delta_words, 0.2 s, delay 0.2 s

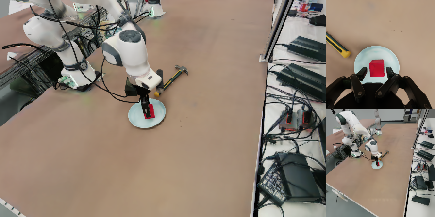R -137 601 531, -1 100 0, 12 0 -99, 63. Camera 646, -8 75 66, 99 11 0

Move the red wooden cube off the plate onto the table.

R right 4 down 11 near 1 ccw 2
